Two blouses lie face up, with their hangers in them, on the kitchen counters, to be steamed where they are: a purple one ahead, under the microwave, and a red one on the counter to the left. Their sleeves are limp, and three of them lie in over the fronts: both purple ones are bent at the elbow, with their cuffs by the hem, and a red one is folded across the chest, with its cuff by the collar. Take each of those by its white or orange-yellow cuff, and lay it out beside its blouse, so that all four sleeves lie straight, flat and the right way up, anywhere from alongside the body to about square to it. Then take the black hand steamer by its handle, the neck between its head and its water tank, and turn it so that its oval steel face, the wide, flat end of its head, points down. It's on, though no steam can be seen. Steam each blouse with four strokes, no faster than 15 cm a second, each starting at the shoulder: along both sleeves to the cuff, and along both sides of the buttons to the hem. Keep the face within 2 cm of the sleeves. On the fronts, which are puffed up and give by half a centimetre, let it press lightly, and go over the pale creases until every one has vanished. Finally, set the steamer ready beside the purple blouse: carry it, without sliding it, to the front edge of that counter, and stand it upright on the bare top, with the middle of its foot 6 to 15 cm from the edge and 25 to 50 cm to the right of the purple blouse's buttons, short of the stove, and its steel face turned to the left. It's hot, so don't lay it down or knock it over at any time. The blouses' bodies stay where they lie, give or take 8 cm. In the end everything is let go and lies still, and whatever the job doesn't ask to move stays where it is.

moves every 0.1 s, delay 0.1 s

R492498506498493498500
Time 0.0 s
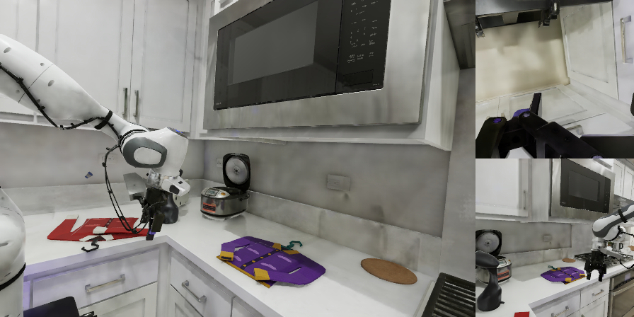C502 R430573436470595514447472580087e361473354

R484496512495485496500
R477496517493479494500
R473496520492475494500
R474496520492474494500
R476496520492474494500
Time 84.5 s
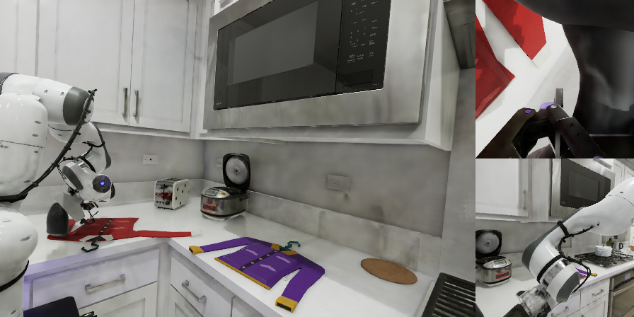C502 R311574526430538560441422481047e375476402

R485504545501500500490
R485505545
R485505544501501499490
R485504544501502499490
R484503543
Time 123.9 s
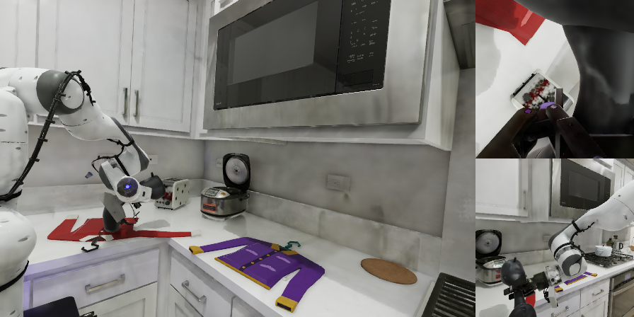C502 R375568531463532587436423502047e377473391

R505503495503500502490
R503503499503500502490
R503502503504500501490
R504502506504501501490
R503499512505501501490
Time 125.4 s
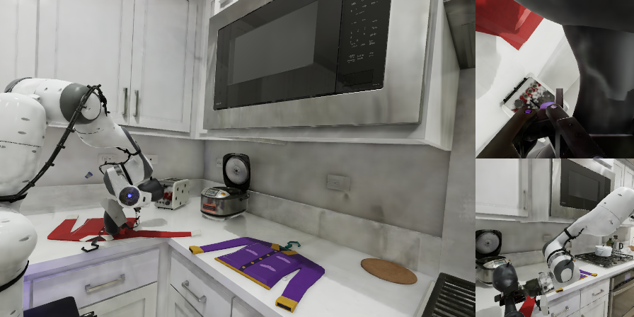C502 R369572541460526588437422494047e382476401

R501496525504502500490
R501496522503502500490
R501497520503502500490
R501497520502502499490
R500498520502502499490e499506514
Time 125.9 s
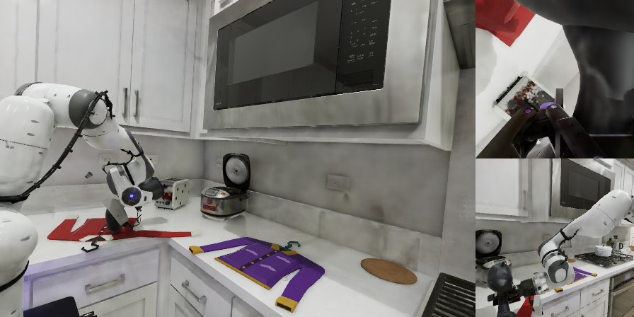C502 R368571546459524588438422493047e384478405

R500498521502502499490
R500498519502502500490
R502499516502503500490
R504499513502503500490
R506499511502503500490
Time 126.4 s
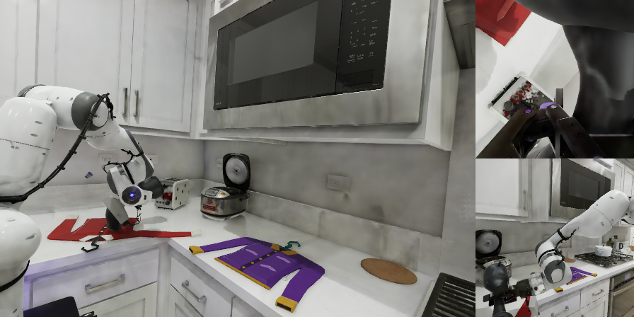C502 R367571549459524588437422492047e384479407

R506499510502503499490
R506499510502502499490
R504500509
R503500507
R501501504
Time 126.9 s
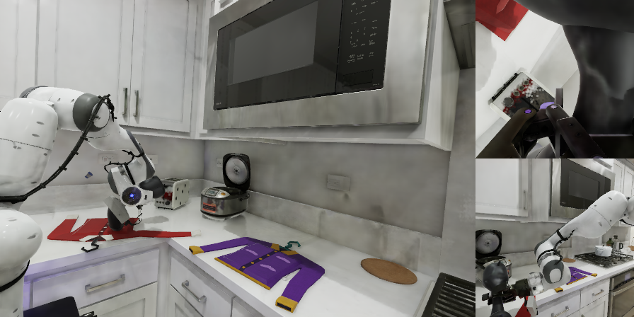C502 R368571551461523589437423492047e384480408

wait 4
R500500498
R500499498
R500499498
R500499498
R500499498
R500499498
R500499498
R500499498
R500499498
R500499498
R499500502
R498502507
R496502511
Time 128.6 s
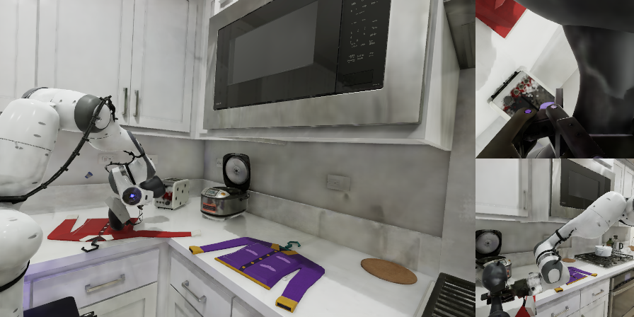C502 R368571552461523589437423492047e384480409

R495502515
R495502518
R495503520
R495503521
R495503522
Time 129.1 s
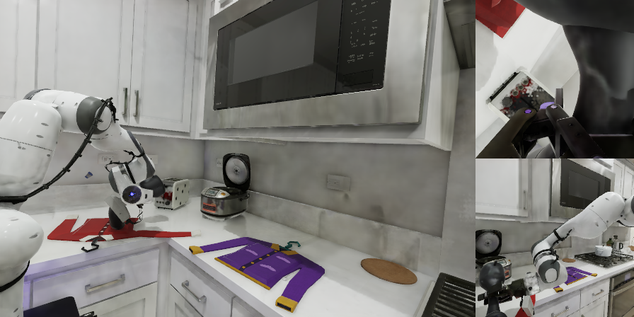C502 R367571555461524589436423492047e384482411

R495503522
R495503523
R495503522
R495503522
R495503522
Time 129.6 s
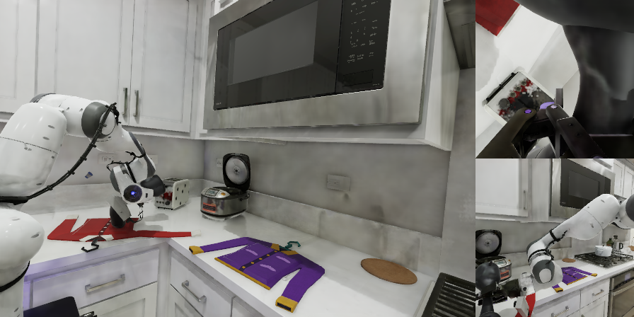C502 R365571560461523589436423492047e385484415

R495504522
R495504522
R495504522
R495504522
R495504523
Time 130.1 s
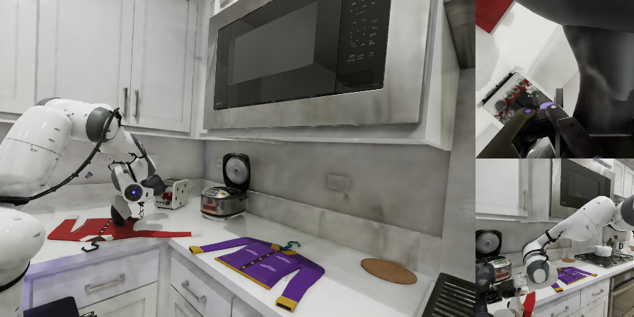C502 R364571566461523589436423492047e385486419

R494504522
R494504522
R495504522
R495504522
R495504522
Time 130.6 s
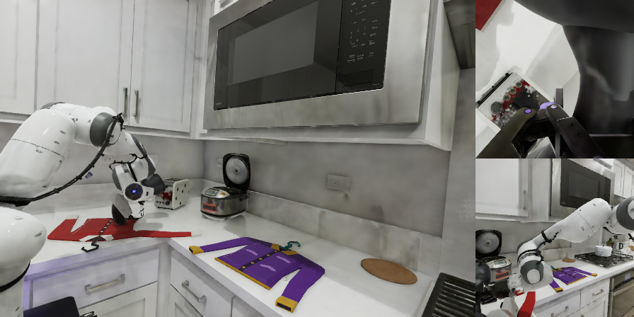C502 R362571571462523589436423493047e385489422

R495505522
R495505522
R495505522
R495505522
R495505522
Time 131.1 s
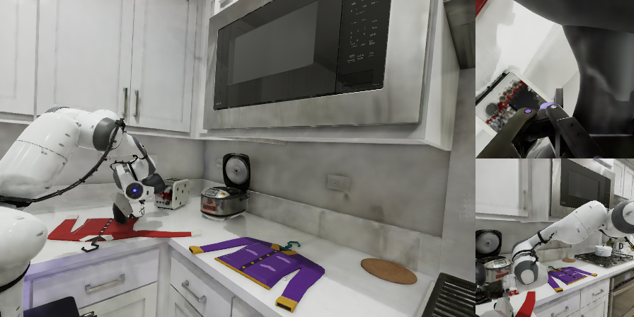C502 R361570576462523590436424492047e385492426

R495505522
R495505523
R495505523
R495505523
R495506523
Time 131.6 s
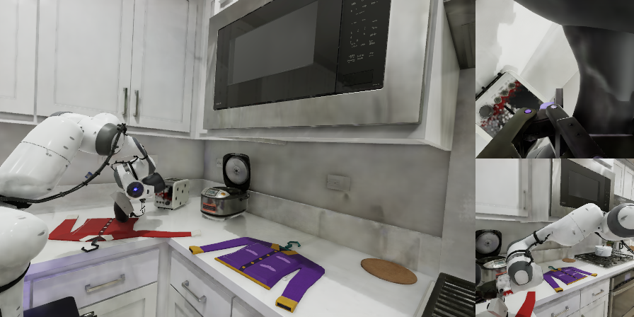C502 R359570581462523589435424492047e384496430

R495506524
R496507525
R496507526499501502490
R496506526
R496506525
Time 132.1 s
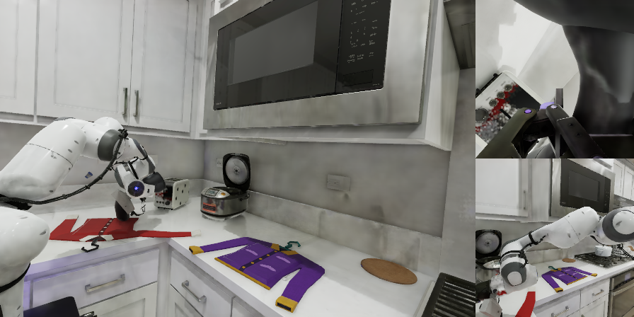C502 R358570587462523590435424493047e383500433

R497484520
R498464515
R500465511
R500473508
R499486504
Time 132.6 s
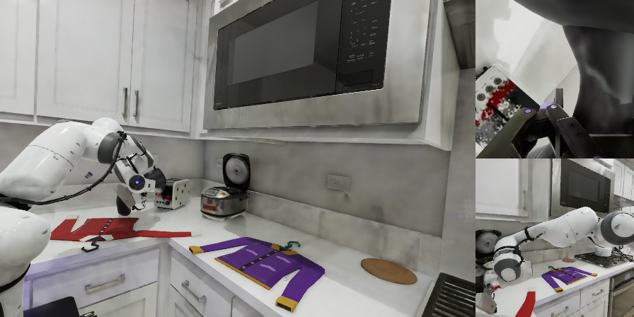C502 R357562592463523590435424493047e382501435

R499497502
R499501501499499503490
R498501502499499503490
R498501502
R499501502
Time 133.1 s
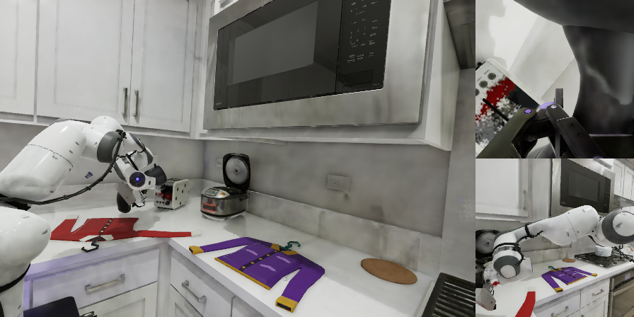C502 R357561592462524590436423493047e382501434

R499501502
R500501502
R501500502
R501499502
R502498502
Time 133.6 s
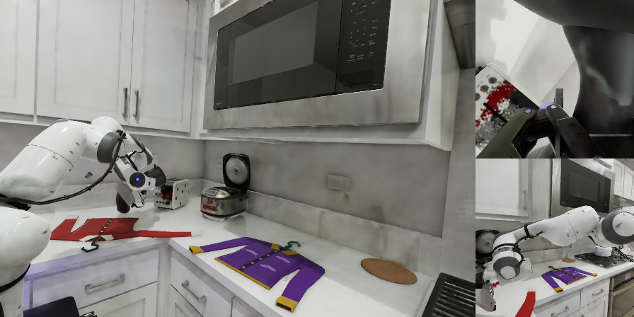C502 R357562592462524589437423494047e382501434

R501497502
R500498501
hold
hold
hold
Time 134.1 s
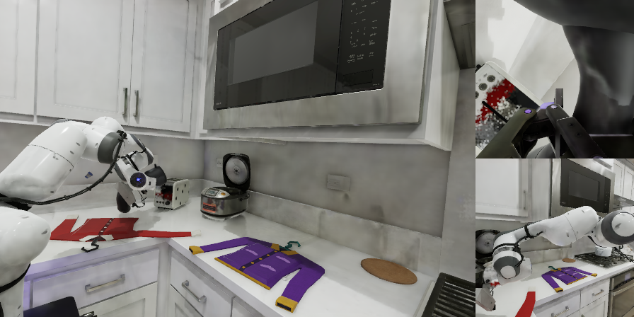C502 R357561592462523589437422493047e383500434

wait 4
R510500489499501499490
R520501477497502500490
R529502466496502500490
R525501466496502500490
R525499459496502500490
R524497453495502500490
R525497448495502501490
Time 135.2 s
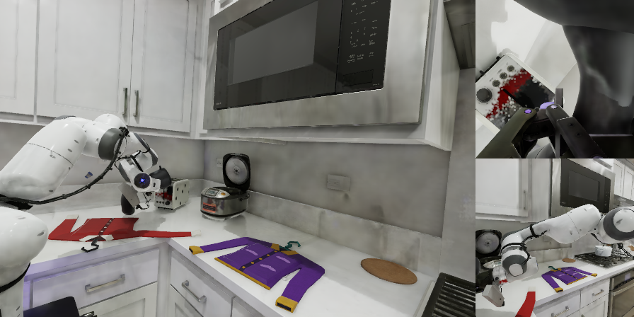C502 R368563586465526590437423497047e386496430

R519497454496502502490
R521497452495502502490
R522498450495503502490
R526499447494503502490
R520498454495502502490
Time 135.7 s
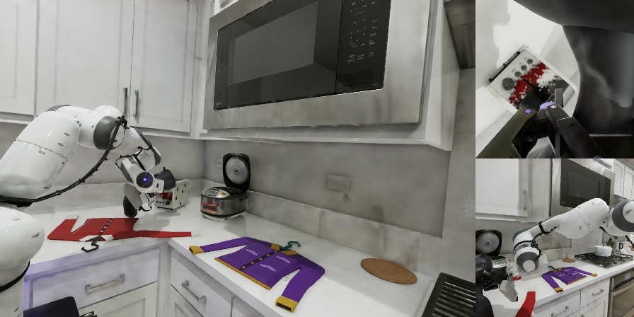C502 R377564575467530590437423502047e387489422

R522497453495502502490
R524497451495502502490
R527498448495503502490
R522497454496502502490
R524498453496503502490
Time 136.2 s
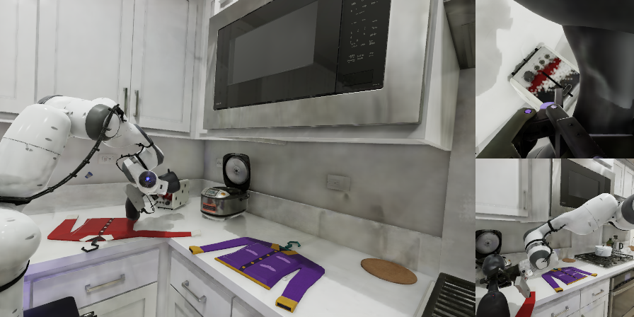C502 R386565563470533589437422508047e388484413

R525500451495503502490
R527501450495503502490
R527508450495503502490
R526514452495503502490
R517519462496502502490
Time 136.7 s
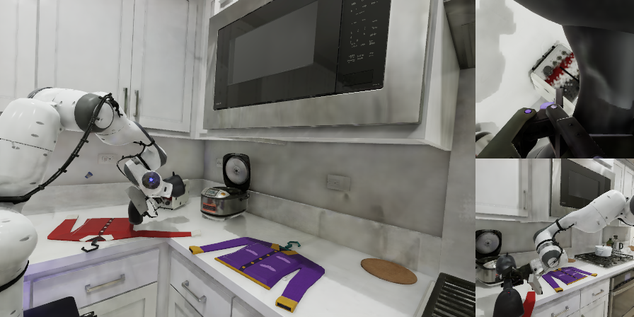C502 R396568552472537589438423513047e388480407

R509521471497502502490
R508518479499502502490
R511514485
R523508488500505501490
R535504490501507500490
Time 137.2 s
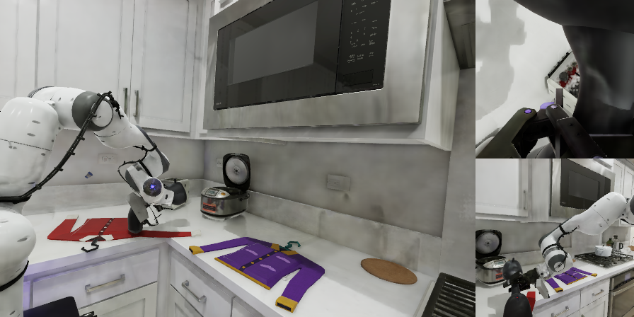C502 R399575547472539588439422515047e389480406

R544500490501509500490
R548498491501509499490
R549497493501510499490
R548496495502510499490
R548496496502510499490
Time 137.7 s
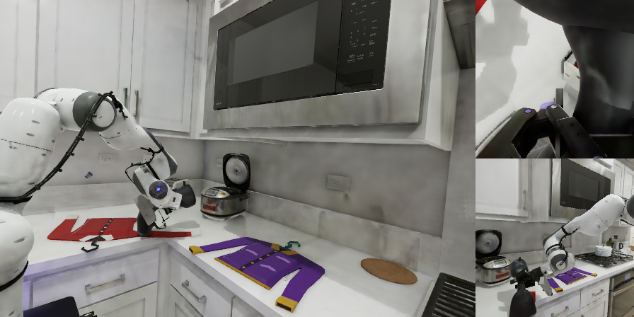C502 R414576545480539590440423520047e391480406

R547497496501509499490
R548498495501509498490
R548498495501509498490
R547498496501509498490
R547498496501508498490
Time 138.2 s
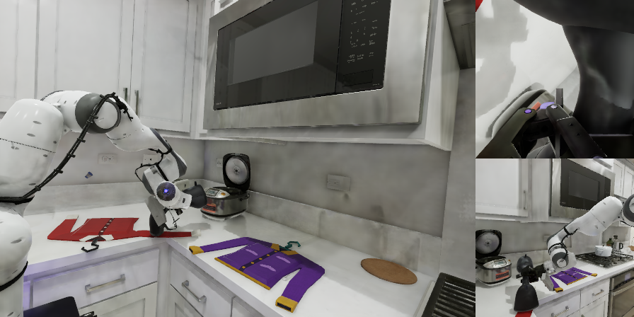C502 R430576544488538592440424524047e395481406

R546498497500507498490
R546498498500506498490
R546498501500505498490
R545499503499503499490
R545500506
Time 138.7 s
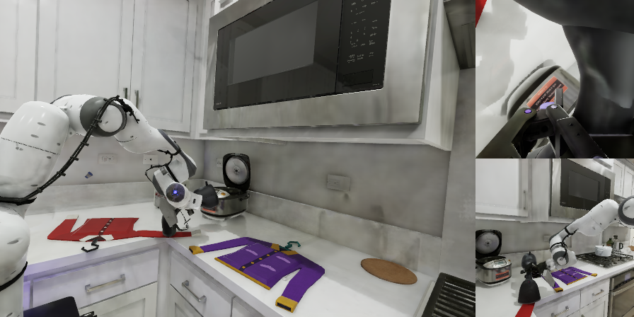C502 R445575544494537593439425526047e399484408

R545500507
R545499509500502502490
R545499509500502503490
R546500509500502504490e514516515
R547500510499502504490e514518515
